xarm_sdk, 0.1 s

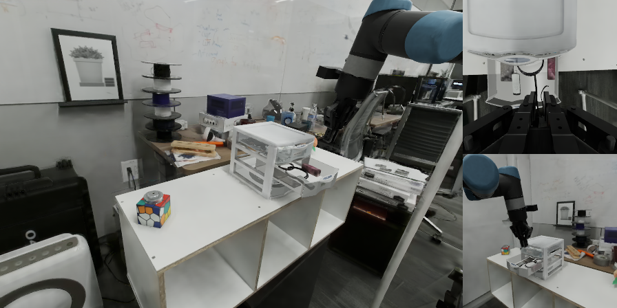R 558 -101 210, 18 0 -98, -4 -100 0, 10. Camera 288 477 375, 70 -60 -39, -63 -77 7
arm.set_servo_cartesian([558.1, -101.2, 209.5, -179.8, -10.3, -2.6])
arm.set_gripper_position(105)

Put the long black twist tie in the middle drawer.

arm.set_servo_cartesian([554.6, -92.5, 187.6, -179.8, -10.2, -2.5])
arm.set_gripper_position(1)
